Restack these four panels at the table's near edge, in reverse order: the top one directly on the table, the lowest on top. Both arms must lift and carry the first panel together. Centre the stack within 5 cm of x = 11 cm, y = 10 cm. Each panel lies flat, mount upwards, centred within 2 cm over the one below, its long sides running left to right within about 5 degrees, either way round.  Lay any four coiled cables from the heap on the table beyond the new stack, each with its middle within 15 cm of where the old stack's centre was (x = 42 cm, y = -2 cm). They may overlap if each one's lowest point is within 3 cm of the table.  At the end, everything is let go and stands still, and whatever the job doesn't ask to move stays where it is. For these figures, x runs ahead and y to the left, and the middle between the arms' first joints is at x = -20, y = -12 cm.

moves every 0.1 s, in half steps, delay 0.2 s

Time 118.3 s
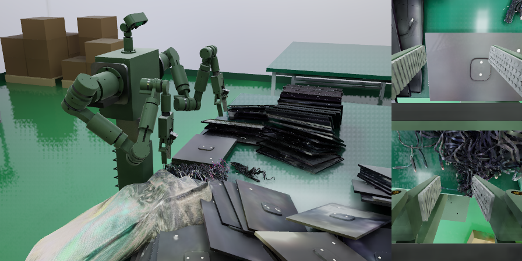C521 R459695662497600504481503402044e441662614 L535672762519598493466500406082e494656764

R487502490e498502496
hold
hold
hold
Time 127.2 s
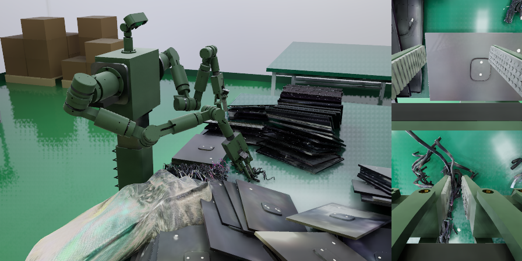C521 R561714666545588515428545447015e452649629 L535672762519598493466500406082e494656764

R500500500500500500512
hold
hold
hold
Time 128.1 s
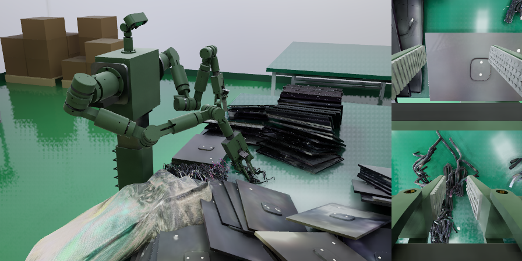C521 R560711666545588514429545446032e452649628 L535672762519598493466500406082e494656764

R475430492500500500519
R471440490500500500510e494508494
R468442490501500498513e494512499
R467442492501500498509
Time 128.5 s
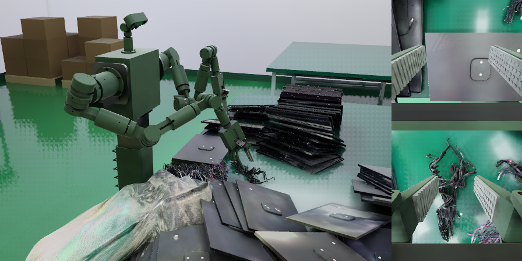C521 R555696663544589514428544446053e452648625 L535672762519598493466500406082e494656764

R467442489500500500514
R467442489500500500510
R484468495501500498507
R498492499
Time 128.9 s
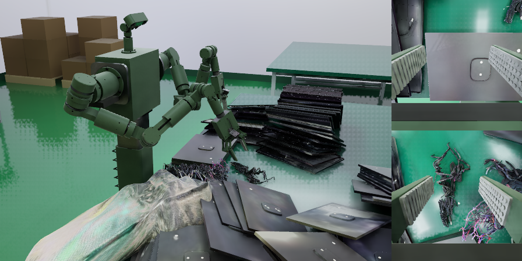C521 R547684661544589514429544446067e452649624 L535672762519598493466500406082e494656764

hold
hold
hold
hold
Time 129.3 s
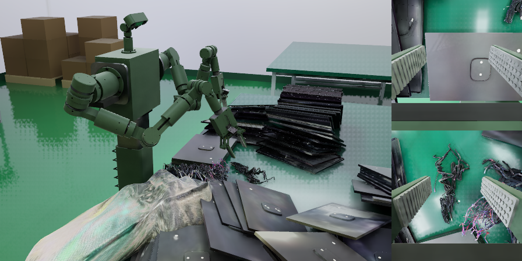C521 R547683661545588514429545446068e452649623 L535672762519598493466500406082e494656764

hold
hold
hold
hold
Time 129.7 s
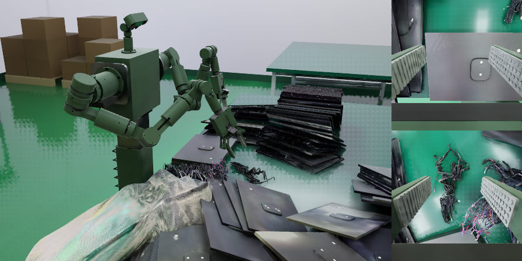C521 R547683661545588514429545446068e452649623 L535672762519598493466500406082e494656764

hold
hold
hold
hold
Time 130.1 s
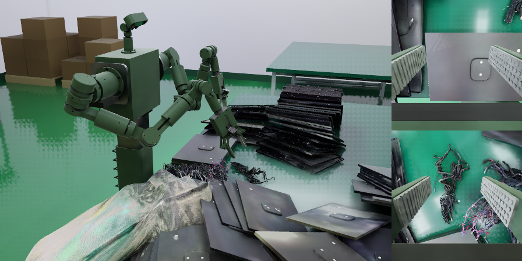C521 R547683661545588514429545446068e452649623 L535672762519598493466500406082e494656764

hold
hold
hold
hold
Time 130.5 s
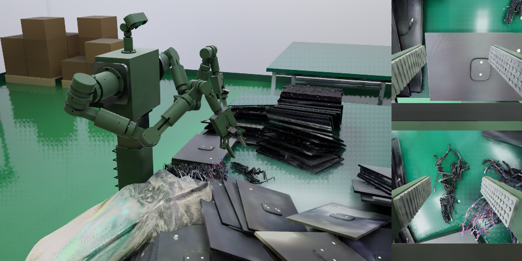C521 R547683661545588514429545446068e452649623 L535672762519598493466500406082e494656764

done
